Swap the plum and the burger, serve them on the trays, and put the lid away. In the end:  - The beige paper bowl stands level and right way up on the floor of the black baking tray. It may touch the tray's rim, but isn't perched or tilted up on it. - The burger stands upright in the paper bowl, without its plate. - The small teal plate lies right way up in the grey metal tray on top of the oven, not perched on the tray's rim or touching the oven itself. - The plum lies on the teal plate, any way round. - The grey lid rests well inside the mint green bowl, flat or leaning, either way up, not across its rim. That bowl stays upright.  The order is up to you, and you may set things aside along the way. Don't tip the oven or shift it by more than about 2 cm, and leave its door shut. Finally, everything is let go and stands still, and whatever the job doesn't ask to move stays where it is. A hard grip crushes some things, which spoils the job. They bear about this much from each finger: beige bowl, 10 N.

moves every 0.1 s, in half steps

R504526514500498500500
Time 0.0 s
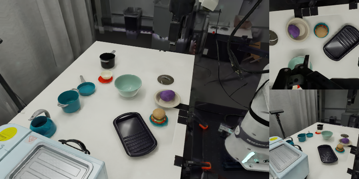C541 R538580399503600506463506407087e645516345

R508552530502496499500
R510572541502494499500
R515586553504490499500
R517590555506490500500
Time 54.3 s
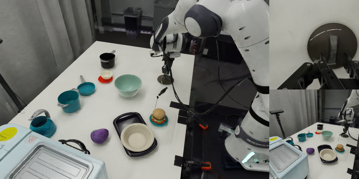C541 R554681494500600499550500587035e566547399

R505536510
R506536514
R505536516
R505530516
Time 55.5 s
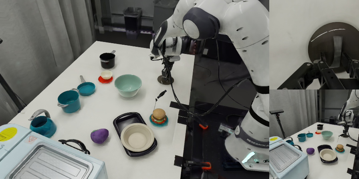C541 R555687493500600500551500586035e565549401

R502514520502496501466
R502512515500496500466
R501508511500498500468
R499502504500500500478
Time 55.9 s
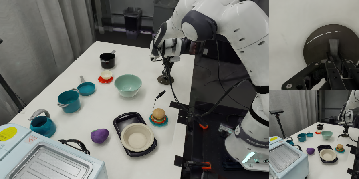C541 R555689496500600500550499587013e565551402

R496498499500500500487
R497498495498500499488
R499498496498500499488
R500498494
R500498494
R500498494
R500498494
R502498494
R502498494
R502498494
R502498494
R502498494
R501498496
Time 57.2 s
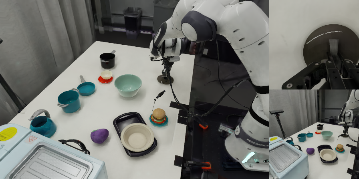C541 R555689496500600500549500587012e565552403

R501498496
hold
hold
hold
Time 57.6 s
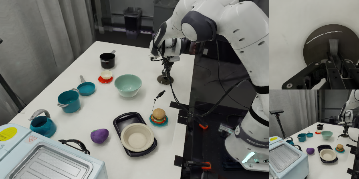C541 R555689495500600500549500587012e565552402

hold
R492480493
R479460487500498500490
R457428476502496501490
R439402467502494501490
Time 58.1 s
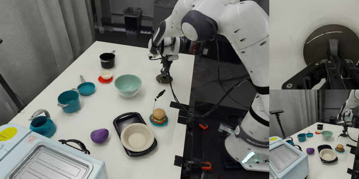C541 R551685494501600499548500588012e564549400

R427386457502492501490
R423380449502490501490
R424384447501490502490
R426388448501492502490
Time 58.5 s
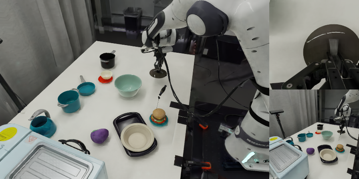C541 R538669488501600499542500591012e565541391

R428394449501492502490
R425398450502492501490
R422402449502492501490
R417404449502490501490
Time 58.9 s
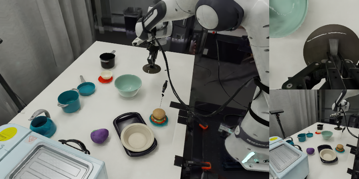C541 R528656481501600499538501592012e567535384

R411408450502490501490
R404410452503490503490
R406426459503492503490
R409440462504494501490
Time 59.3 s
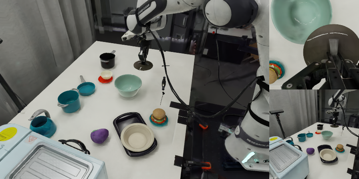C541 R513643471501600498532501595012e569530377

R421456470504494501490
R423484472504494499490
R421506472504494501490
R424520475504494499490
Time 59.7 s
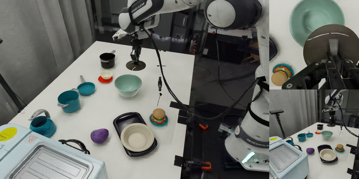C541 R503640465500600498529502596012e568530375

R434548484504494499490
R442570493504494499490
R449580501506494502490
R453592511507494504490
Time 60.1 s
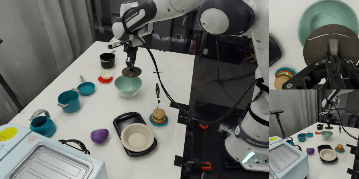C541 R497649459504600497525502597012e563534374

R455598516506494506490
R461594519506494508490
R466596523506494508490
R469592526505496510490
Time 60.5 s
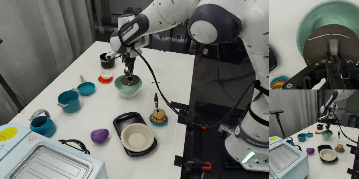C541 R495662457504600498524501597012e558540376

R471586527503496509490
R471566525503496509490
R471556525503498509490
R471546525505498510490
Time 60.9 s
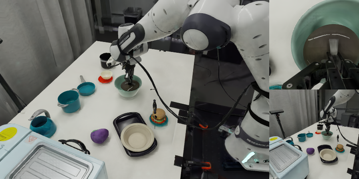C541 R495672458505600498523501597012e554545378

R472542523505498510490
R473538521505496510490
R475534521505496510490
R475532520503498509490
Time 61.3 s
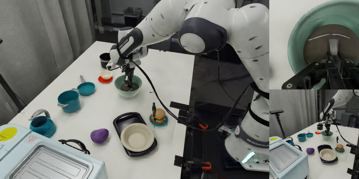C541 R494676458504600498523501597012e553548378

R477530520503498509490
R477530520503498509490
R477530520505498510490
R477524520505498510490
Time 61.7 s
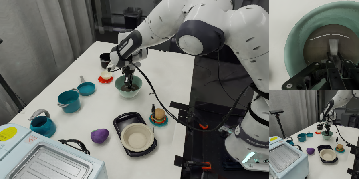C541 R494679458504600498523501597012e552549379

R477520520504498507490
R478514518504498507490
R478512518503498509490
R480510519503498509490
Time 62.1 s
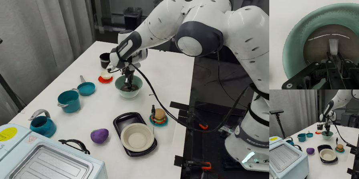C541 R494680458504600498523501597012e552550379

R480510519503498509490
R483508516504498507490
R488508511
R494504506
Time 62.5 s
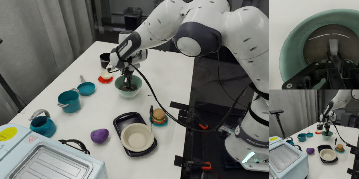C541 R492681460501600500523500597012e551551380

R496502501
R498500499500500500520
R501498498500500500520
R501498498500500500520
